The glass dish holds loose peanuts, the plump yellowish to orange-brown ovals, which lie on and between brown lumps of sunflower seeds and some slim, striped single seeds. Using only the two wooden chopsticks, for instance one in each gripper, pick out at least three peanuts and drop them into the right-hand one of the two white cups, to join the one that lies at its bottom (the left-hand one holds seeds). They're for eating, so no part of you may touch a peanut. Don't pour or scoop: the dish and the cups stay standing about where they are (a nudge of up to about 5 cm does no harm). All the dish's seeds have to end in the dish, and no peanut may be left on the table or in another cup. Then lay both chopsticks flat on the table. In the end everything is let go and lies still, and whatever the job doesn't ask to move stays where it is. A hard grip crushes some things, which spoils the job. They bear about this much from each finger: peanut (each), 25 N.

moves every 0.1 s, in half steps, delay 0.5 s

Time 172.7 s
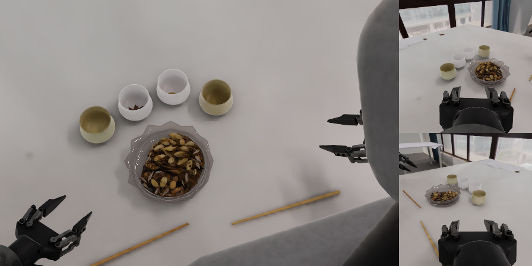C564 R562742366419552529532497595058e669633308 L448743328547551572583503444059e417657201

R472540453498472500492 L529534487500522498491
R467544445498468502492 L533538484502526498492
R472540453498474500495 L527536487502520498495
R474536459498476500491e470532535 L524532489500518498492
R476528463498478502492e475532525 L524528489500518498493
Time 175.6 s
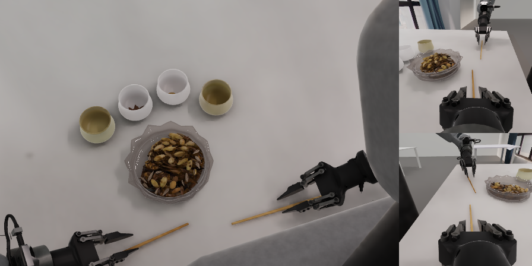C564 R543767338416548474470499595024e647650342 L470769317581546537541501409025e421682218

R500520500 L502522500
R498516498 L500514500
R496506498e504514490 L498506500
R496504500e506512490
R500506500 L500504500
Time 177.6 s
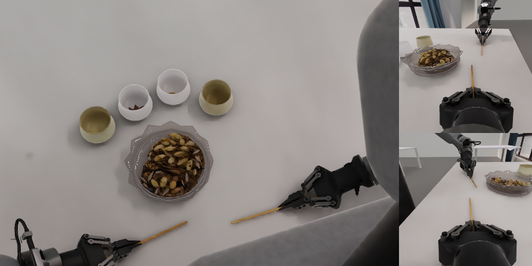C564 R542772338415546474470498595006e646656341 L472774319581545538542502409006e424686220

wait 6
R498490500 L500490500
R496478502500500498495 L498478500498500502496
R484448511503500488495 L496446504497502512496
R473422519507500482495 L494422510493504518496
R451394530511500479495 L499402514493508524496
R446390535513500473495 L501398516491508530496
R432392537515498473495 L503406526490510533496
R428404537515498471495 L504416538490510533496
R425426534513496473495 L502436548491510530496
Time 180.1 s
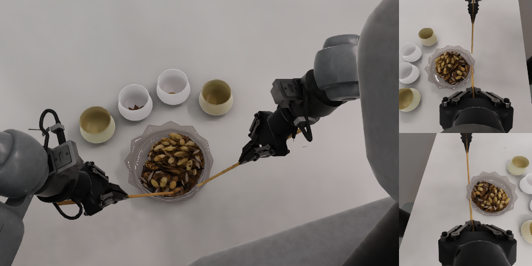C564 R519742352456589486470500595006e636635353 L467742334546587516532500405006e411676239

R480492507504498494495 L501494512498502506496e489484527
R478490505e453456520 L503494512498502504496e487478527
R482490503502500498495e459448516 L496496506
R498496506 L498498502
R496496502
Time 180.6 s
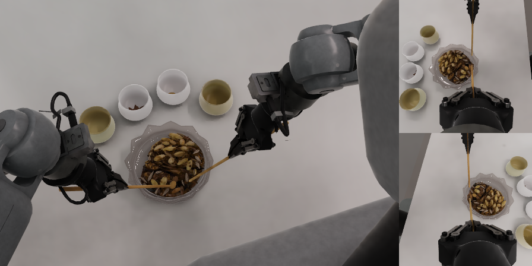C564 R515740354462592488469500595006e627629359 L467740337540591513531500405006e409674246

hold
hold
hold
hold
R490500508502498502495 L495502512
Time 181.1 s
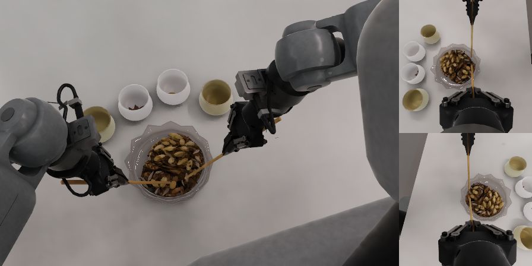C564 R512739355464593489469500595006e620623362 L467739339538592512530500405006e408673251

R485502517502496502495 L489504523498498500496
R475506531504494502495e457470514 L482510545496494500496
R468510542504492502495e441464517 L477514561494492498496e505500554
R480510537506492498495 L480510547496494498496e498488542
R480512533504494500495 L478512543498494500496
R475516529504494502495 L482516543496494500496
R479518529504494500495e454486510 L484516543496494500496
R489512513e462480506 L489510527e499488526
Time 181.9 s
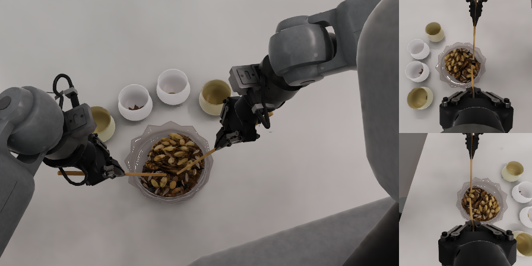C564 R507739360462592489466497594006e615621363 L465740346539591511533497406006e409674256

R493516512 L497514516e495484518
R490520508 L497520514
R490522504 L499520514
R492520502 L501516512
R492516502e478496503 L500512510498498500496
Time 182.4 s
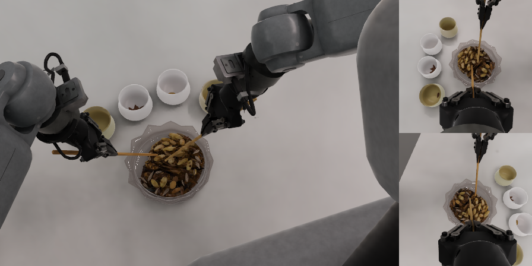C564 R502742367462592491461493592006e606619366 L460743356539592511537495407006e410673265

R496512500e480492503 L502508508e497488512
R498512504 L502510506e494486510
R496512504 L498512504
R496516502 L500514504
R498512498 L504508504
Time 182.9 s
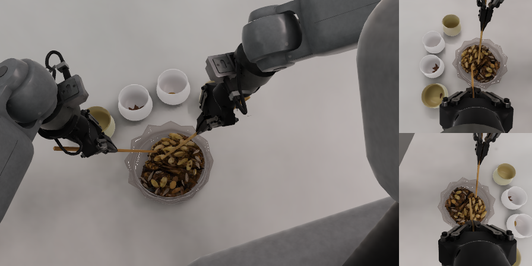C564 R499746369462592490461493592006e601619367 L460747359538592510538495408006e410672268

R502506498 L504504502
R502504498
hold
R502502498
hold
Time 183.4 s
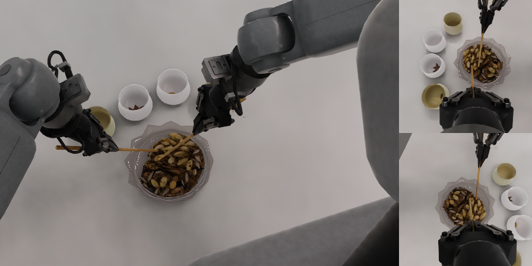C564 R498748369462592491461493592006e598619368 L460750360538592510538494408006e410671270

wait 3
R502504500 L500504500
R502508500 L500506500
R502512500500498502495 L500510498
R502516500 L500512500502500498496
R504516502 L500514500
R502514502 L500512500e496492502
R500508504 L500506500e494488504
R500504504 L496502496
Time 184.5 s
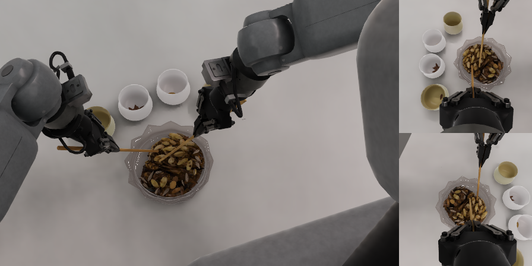C564 R498749369462592490460493592006e597620368 L460751360538592510538494408006e411672271

R498500506 L498498496
R496500506 L502496496
R496500508 L504498492
R496498508 L504500490
R496496508 L502498492
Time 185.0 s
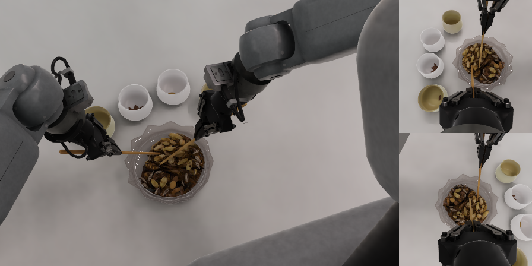C564 R498752369462592490460493592006e597622368 L460754360539591511538494408006e410671270

R494494510 L504496492
R494484510 L504486494
R494474510 L506478494
R494472510 L506476496
R496476510 L506480496
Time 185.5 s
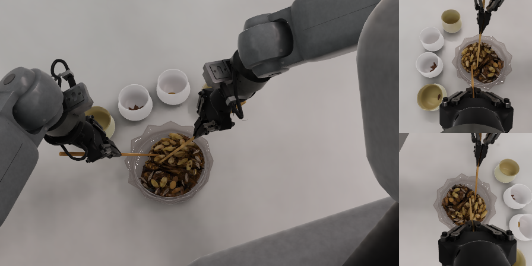C564 R498752370462592490460494592006e596622368 L461754359539592511538495408006e410671269

R496484510 L506488496e494486504
R496490510 L504494496e494488504
R498494510 L502498494
R498494510 L504498494
R498494510 L504498494
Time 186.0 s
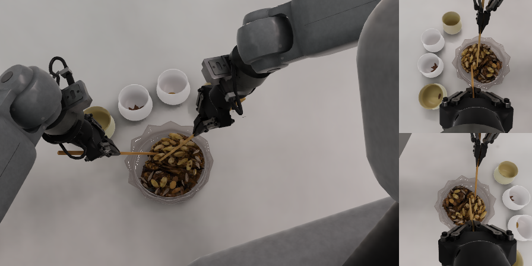C564 R498749370462592489460494591006e597620368 L461750359538592511539495408006e409670269

R496494508 L504500494
R496496508 L504500494
R498496506 L504500496
R498498506 L504500496
R498498506 L504502496
R498498504 L504502496
R498498504 L504502496
R498498504 L504502496
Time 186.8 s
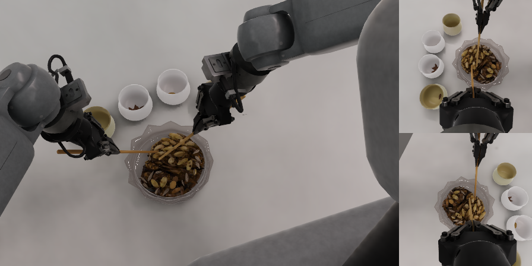C564 R498748371462592490460494591006e597619367 L461749359539592511538495408006e408668269

R498498504 L504502496
R498496508 L504498500
R500494510 L504494502
R501486520504500502494 L507488512
R503480528 L505482520502500500495
R506474534 L507478526
R506472538504502502494 L507474530502500502495
R506476544506502504494 L508478538504500504495
R506482544506500504494 L510482538504500502495
R508490548508500502494 L510492540504500502495e507490532
R508494552508502502494 L510496544506500502495e508490534
R511498554508502504494 L512498547506502502495
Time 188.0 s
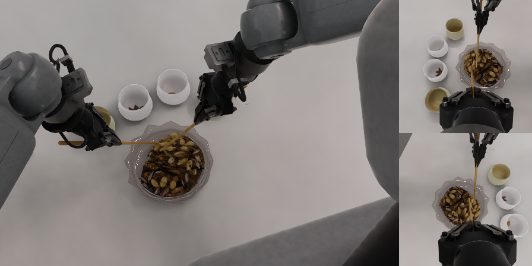C564 R499743376461592491460492591006e599617367 L462744364538592513538497408006e409667273

R511498556508500504494 L512500547506500502495
R511500556508502504494 L512500547506500504495
R511500554506502504494 L512502547506500504495
R511502554506502504494 L512502547506500502495
R511502554508502504494 L510502548506500502495
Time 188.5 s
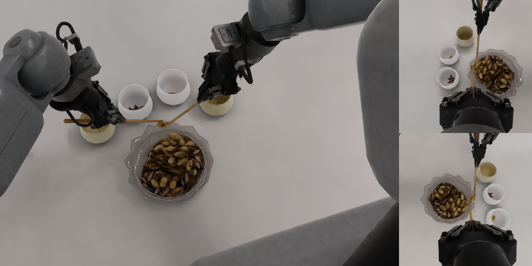C564 R500741387459591497460485591006e601615366 L464742375536592518538503408006e411666281

R508500550508500502494 L510502544506500502495
R508500544506500502494 L510502538504500502495
R506502534 L507502530504500502495
R503502520 L505504516
R503502516502502502494 L503504512
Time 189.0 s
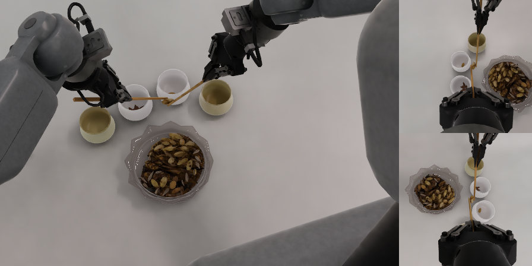C564 R503741399457590503461479590006e603616366 L466741387534591523538509408006e415667288

R503502518504500502494 L503504514500500502495
R503502520 L503502516
R501500518 L503502514502500502495
R501500514502502502494 L502502510
R501502514 L502504510
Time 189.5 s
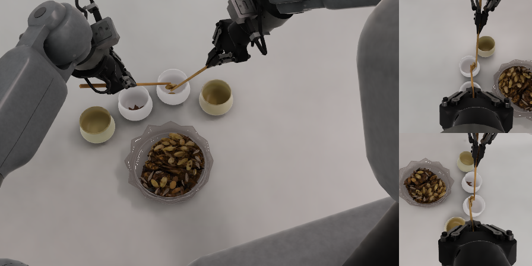C564 R505741406456589505461476589006e603617366 L468742394533591527538513408006e418667293

R503502516504500502494 L503504512
R501500512 L502502508
R500500506
hold
hold
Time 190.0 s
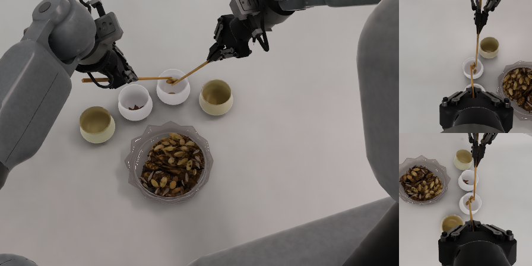C564 R505741410455589507462474589006e603617366 L469741397532591528538515409006e420667295

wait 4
R500504504 L500508500
R498510502 L500512500
R500518500 L498518500
R500524498 L498524500
R504520492 L494516506
R507514486 L491508512
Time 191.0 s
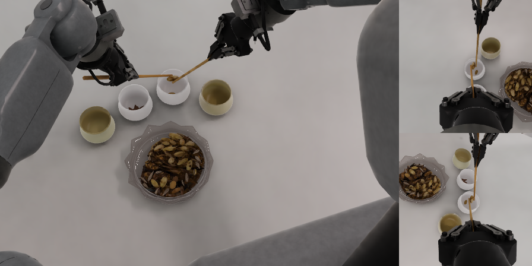C564 R505741411454589508461473588006e603618366 L469742399532591528538515409006e421668296

R509510482 L489500515
R509510480 L487494517
R507508482 L489492517
R505508484 L491492514
R507498486 L488484511
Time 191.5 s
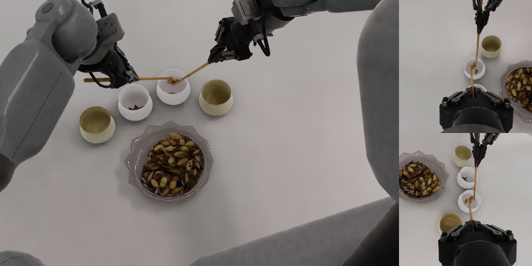C564 R506744410454588509462471588006e603619367 L468745399532591527537514408006e422668297

R511488485 L486474507
R511480477494500496494 L484466491
R510478467490500494494 L485462477
R502486452488498495494 L490476458
R497498444486498495494 L497492444500500500496
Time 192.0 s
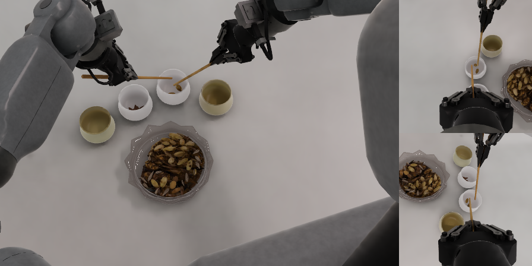C564 R507743410454588510463471588006e605618366 L468744400533591526537513408006e422667297

R496506450488496497494 L500500458
R494508450488496495494 L500498458500498498496
R493508440486498495494 L499500446
R489508444488498495495 L494500454
R493510444486496495495 L500498456502500500496
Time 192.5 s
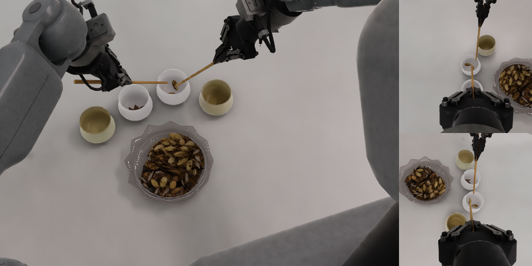C564 R508738404457590504463477590006e606615365 L466740390532591525537512408006e416666290

R491510440484496495495 L500498448500500500496
R494510448488498495495 L496500454
R495512446488498495495 L498498456500498500496
R495514436484498493495 L497498446
R495514444486496495495 L494498456
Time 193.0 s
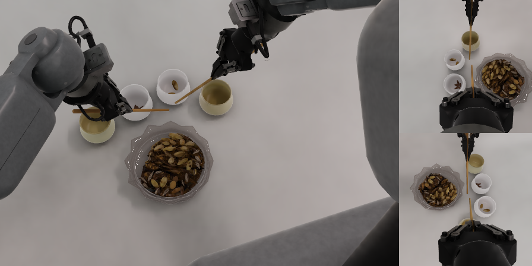C564 R506739395460591496462487591006e604614365 L467741376534591523537510408006e411667279

R492516448488496497495 L498500464502500500496
R494518450488498495495 L499502468502498500496
R496518450488498495495 L497504470
R496512462492498496495 L497500484502498500496
R499518468494498498495 L498504496
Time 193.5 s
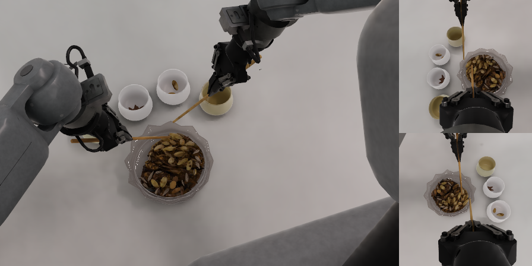C564 R505740386463592488461497592006e601614366 L468743360534592520537507407006e407666268

R496520466496498498495 L496508502
R496524466494498498495 L498508502
R497520468494496498495 L496506502
R499518472 L496508502
R499514476 L494504506e496490504
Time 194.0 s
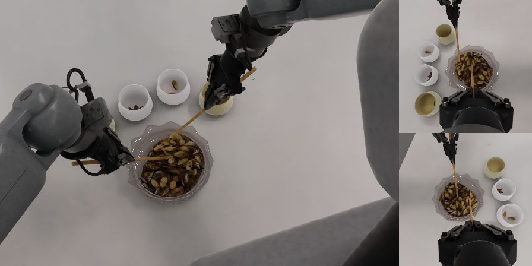C564 R503742380465592483462502592006e598616367 L469745352536591519537505407006e405665262

R499514476 L494504508e496490506
R499518476 L492504510
R499516476 L494504508
R501512476 L494502510
R501508480 L493498512
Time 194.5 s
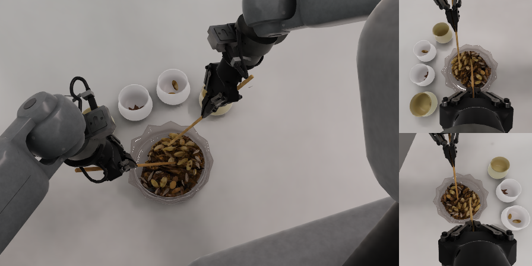C564 R502745378465592482461503592006e597618367 L471748350536591519537505407006e405666260

R501508480 L493496512
R503506482 L493496512
R503506482 L493496512
R503506486 L492496510
R502504490 L494498508
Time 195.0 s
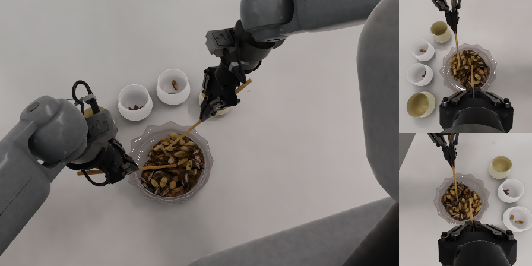C564 R501746377465592482461503592006e596619368 L471749350536591519537505407006e405665261

R502502494 L496500506
L498500502
hold
hold
hold
R500504500 L500502500
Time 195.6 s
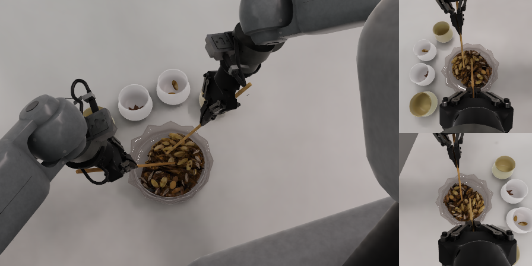C564 R501747374466592480460505592006e596619368 L470749351535591521538507408006e405665261

R500506500 L500506500
R502512500 L500512500
R500514502 L500516498
R500516504 L500518498
R500514504 L502516498
R500510502 L502510498
R500504500 L502506500
R500500500 L500504502e499492512
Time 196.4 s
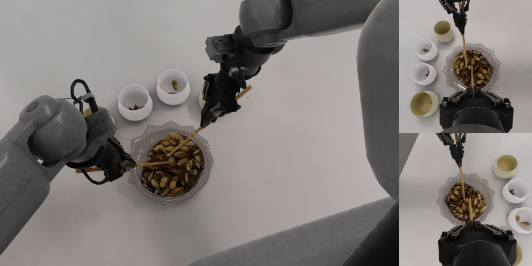C564 R502749374466592480460505592006e596620368 L469750351535591522538507408006e405666261

R502500496 L498504504e499490514
R504500496 L494500506
R504500496 L492500508
R506500494 L494498510
R506500492 L494496510
